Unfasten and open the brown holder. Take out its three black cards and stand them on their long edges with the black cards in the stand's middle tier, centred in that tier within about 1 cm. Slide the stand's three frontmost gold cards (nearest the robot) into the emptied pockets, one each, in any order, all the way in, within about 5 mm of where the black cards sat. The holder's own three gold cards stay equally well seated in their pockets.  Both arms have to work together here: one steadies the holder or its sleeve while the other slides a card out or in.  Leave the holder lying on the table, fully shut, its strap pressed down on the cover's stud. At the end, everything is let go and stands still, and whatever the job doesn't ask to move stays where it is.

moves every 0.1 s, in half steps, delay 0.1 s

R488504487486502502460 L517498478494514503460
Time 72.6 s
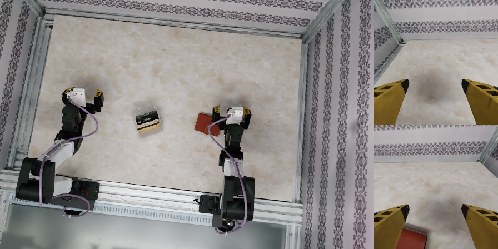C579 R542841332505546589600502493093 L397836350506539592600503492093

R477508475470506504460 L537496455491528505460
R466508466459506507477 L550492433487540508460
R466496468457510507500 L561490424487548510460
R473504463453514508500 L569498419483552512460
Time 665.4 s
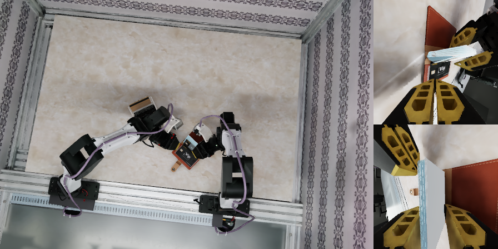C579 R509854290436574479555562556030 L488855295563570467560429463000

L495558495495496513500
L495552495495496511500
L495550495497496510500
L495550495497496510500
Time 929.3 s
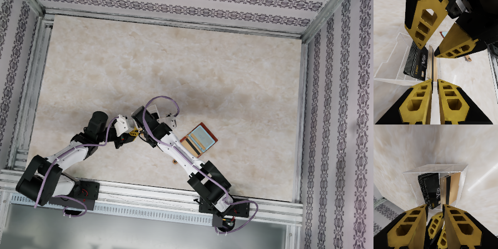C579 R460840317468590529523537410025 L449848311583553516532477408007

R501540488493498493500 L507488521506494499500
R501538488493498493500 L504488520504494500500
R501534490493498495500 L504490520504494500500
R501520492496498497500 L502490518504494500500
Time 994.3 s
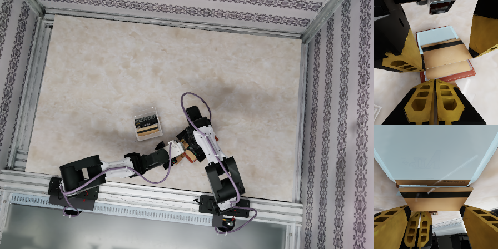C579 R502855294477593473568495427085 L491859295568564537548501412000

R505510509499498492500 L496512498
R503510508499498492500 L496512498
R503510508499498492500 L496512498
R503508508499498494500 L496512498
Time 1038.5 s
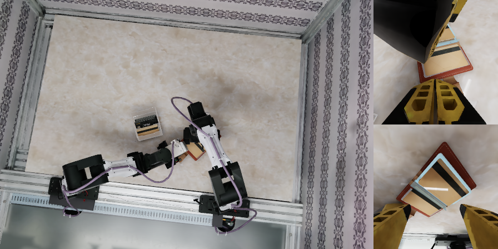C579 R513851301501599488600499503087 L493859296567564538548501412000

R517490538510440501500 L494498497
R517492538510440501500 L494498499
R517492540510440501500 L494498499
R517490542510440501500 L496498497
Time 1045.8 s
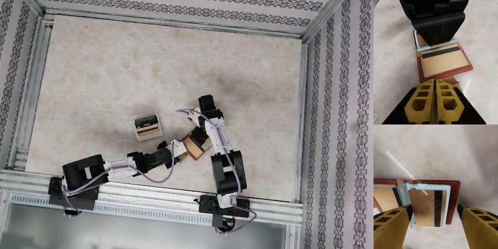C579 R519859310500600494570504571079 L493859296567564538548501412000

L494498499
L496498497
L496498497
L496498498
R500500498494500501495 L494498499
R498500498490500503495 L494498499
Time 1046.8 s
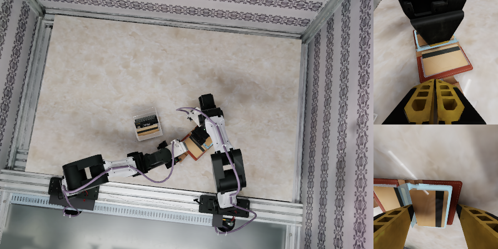C579 R519859310499600491570507571075 L493859296567564538548501412000

L494498499
L496498497
L496498498
L496498497
R500498500 L496498498
R502496500498500500500 L496498498
R502496500 L494498499
L494498497
R502496500 L496498497
L496498497
L494498499
L494498499
R502496500 L496498498
L496498497
R502496500498500500495 L496498497
R502496500498500500495 L496498498
R500496500 L494498499
R500496500496500502500 L494498499
R500496500 L496498497
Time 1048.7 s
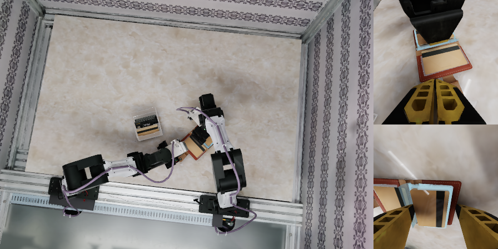C579 R519859310499600491570507571072 L493859296567564538548501412000

R500496498 L496498498
R500496498 L496498498
R500496498 L494498499
R500496498 L496498498
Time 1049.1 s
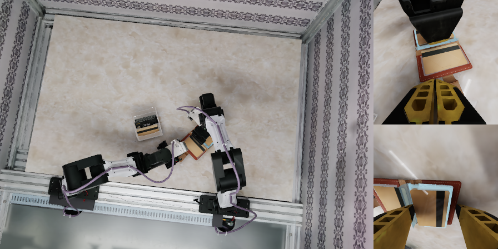C579 R519859310499599490570508571072 L493859296567564538548501412000

R500496498 L496498497
L496498498
R500496500 L496498498
L494498499
L496498497
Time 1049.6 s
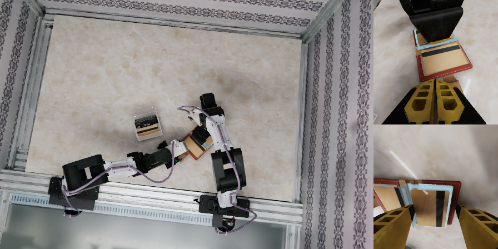C579 R519858310498599489570509570072 L493859296567564538548501412000

L496498497
L496498497
L494498499
L494498499
R498498500505500495500 L494498499
R498496498511500491500 L496498498
R498494498514500486500 L496498497
R500492498518502484500 L496498498
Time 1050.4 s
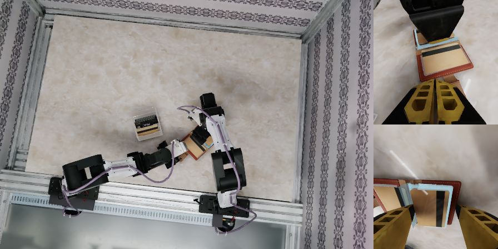C579 R519858310499599489570509571072 L493859296567564538548501412000

R500488502522502481500 L496498498
R502486504524502481500 L494498499
R502486504524502481500 L496498497
R502488502524502481500 L496498498
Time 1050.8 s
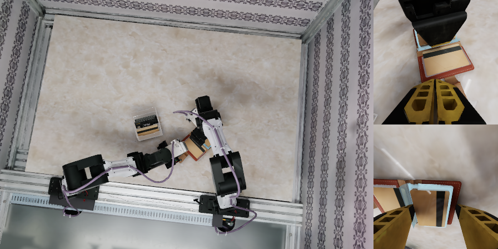C579 R519858309506600495570500571072 L493859296567564538548501412000

R502490502520502485500 L496498497
R502492502517502488500 L494498499
R502492502513502492500 L496498498
R502494504511502495500 L494498499
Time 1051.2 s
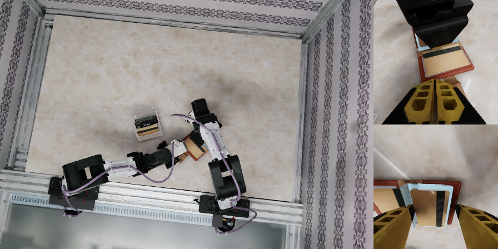C579 R519857309511599500570493571072 L493859296567564538548501412000

R500494502511502495500 L496498497
R500494502511502495500 L496498497
R500494502510502497500 L496498497
R500496504 L494498499
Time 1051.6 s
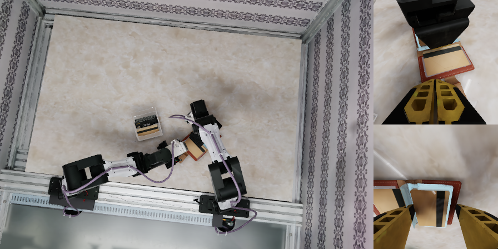C579 R519857309513599502570489570072 L493859296567564538548501412000

R500498504 L494498499
R498498504 L494498499
R498498504 L496498498
R498498504 L496498497
R498498504 L496498497
R498498504 L496498498
R498498504 L494498499
L494498499
L496498498
R498498500 L496498497
R496500498 L496498497
R496500497 L494498499
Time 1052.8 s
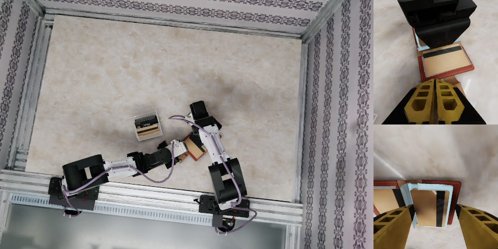C579 R519856309513599504570488570072 L493859296567564538548501412000

R495500495 L494498499
R495502493 L494498499
R493504493 L496498497
R493504491 L496498497
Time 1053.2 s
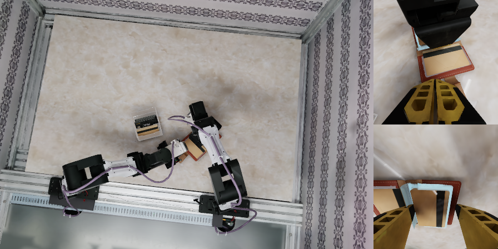C579 R519856309514599505570486570072 L493859296567564538548501412000

R491504489 L496498498
R491504491 L494498499
R491504491 L494498499
R491504491 L496498498
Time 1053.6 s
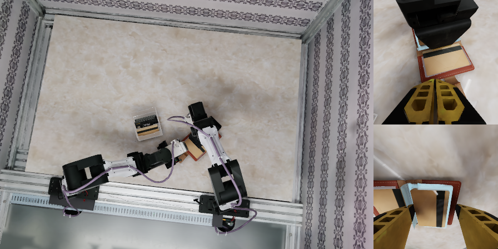C579 R519856309515599506570485570072 L493859296567564538548501412000

R491504493 L496498497
R491504493 L496498497
R491504493 L496498498
R500500500500500500500 L494498499
L494498499
L496498498
L496498498
R498500498 L496498498
R498498496498500502500 L496498498
R496498497496500502500 L496498498
R493498495495498505500 L496498498
R493496493495498505500 L496498498
R491496493493498507500 L496498497
R491496493493498507500 L496498497
R491496493493498507500 L494498499
R491496493493498507500 L494498499
R491496493493498507500 L496498498
R491496493493498507500 L496498497
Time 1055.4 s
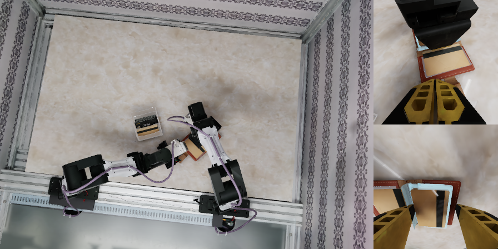C579 R518856309515599506571485569071 L493859296567564538548501412000

R493496493493498505500 L496498497
R495500493495498505500 L496498498
R495502493494498503500 L494498499
R495504493 L494498499
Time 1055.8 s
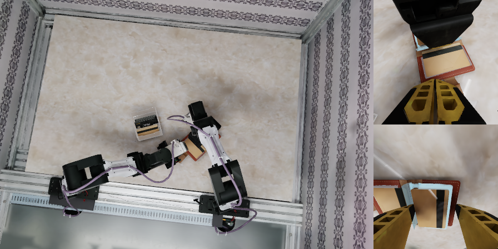C579 R518855309513599505571487569071 L493859296567564538548501412000

R495504493 L496498498
R497504492 L496498498
R497504492 L496498498
R497508494500498500500 L496498498
R497510494502498498500 L496498497
R497514494503500494500 L496498498
R497516494507500491500 L496498498
R497516494507498491500 L496498498
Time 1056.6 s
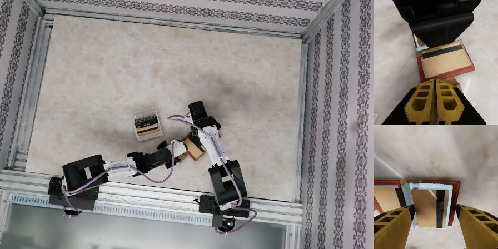C579 R518855309513599505571487569071 L493859296567564538548501412000

R499516494505500493500 L496498497
R499512494503500496500 L496498497
R499512494 L496498498
R499512494 L494498499
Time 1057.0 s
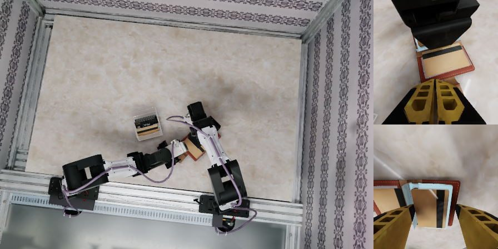C579 R518856309515599506570485570071 L493859296567564538548501412000

R497508494 L496498498
R497508494 L496498498
R499508494 L496498498
R499508494 L496498497
R497506492500500500504 L496498497
R495504491498500500500 L496498498
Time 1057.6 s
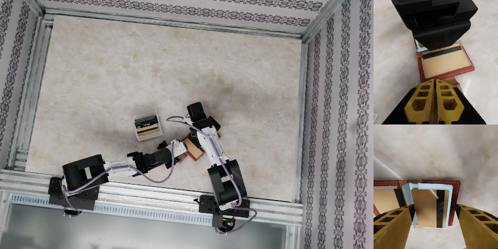C579 R518856309515599507570484569072 L493859296567564538548501412000

R495504491 L494498499
R495504491 L494498499
R495504491 L496498497
R495504491 L496498497
R495504491 L496498498
R495504491 L494498499
R497504490 L496498498
R495504491 L496498497
R495496491495500505500 L496498498
R493490489491500509500 L496498498
R491482489487500512500 L494498499
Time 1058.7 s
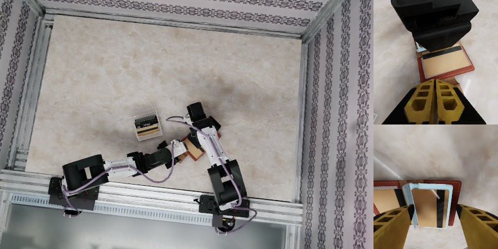C579 R518856309515599506570485569075 L493859296567564538548501412000

R490476487484498514500 L496498498
R490476487482498516500 L496498498
R492478485482496516500 L496498497
R492480483482496516500 L496498497
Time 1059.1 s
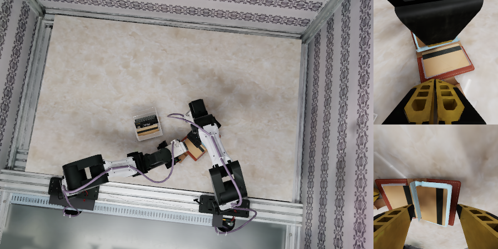C579 R517852308509600501572493569075 L493859296567564538548501412000

R492482483482496514500 L496498498
R494484483481496512500 L494498499
R494484483481496512500 L494498499
R496488482481498510500 L496498498
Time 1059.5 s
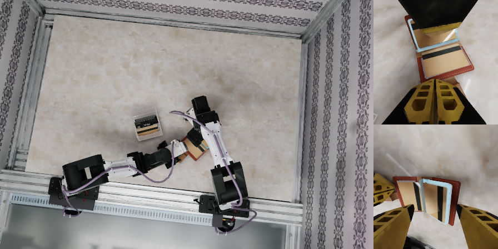C579 R515848308501600496572502570075 L493859296567564538548501412000

R498490482483498510500 L496498497
R502498486487498506500 L496498498
R507506489488498501500 L496498498
R509510491490498499500 L496498498
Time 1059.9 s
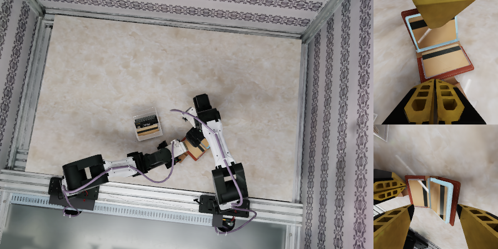C579 R513844306495600491571510570075 L493859296567564538548501412000

R509512493492498497500 L496498497
R511514493492498497500 L496498498
R511514493492500497500 L496498498
R511514495494500497500 L496498498
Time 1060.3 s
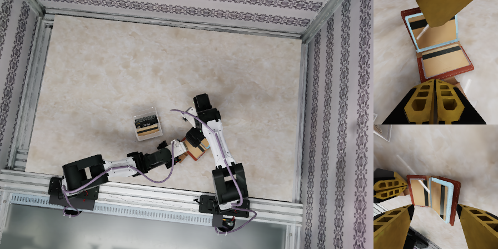C579 R513844306494599491571511570075 L493859296567564538548501412000

R511512493493500495500 L496498498
R509512493493500495500 L496498497
R507510491495500495500 L496498498
R507510491495500495500 L496498498
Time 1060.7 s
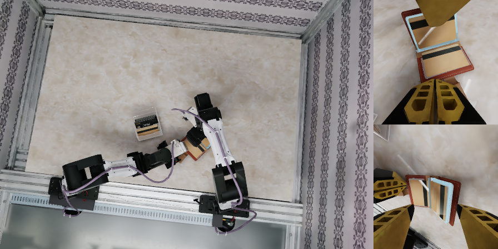C579 R514844307494599490571511570075 L493859296567564538548501412000

R507508491495500495500 L496498498
R507508491495500495500 L496498498
R503502488492500499500 L496498498
R498496486488500503500 L496498497
R494490483485500506500 L496498497
R489484479483500510500 L496498498
R487480475481500512500 L494498499
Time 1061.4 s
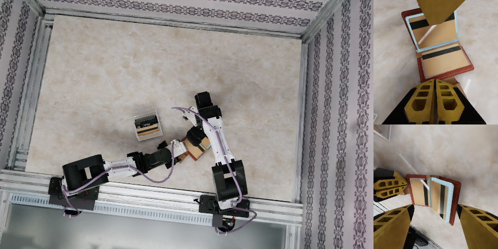C579 R513844307493599487570514570075 L493859296567564538548501412000

R485480476482500514500 L496498498
R489486479485500510500 L496498498
R494492485491500507500 L496498497
R499498488494500503500 L496498498
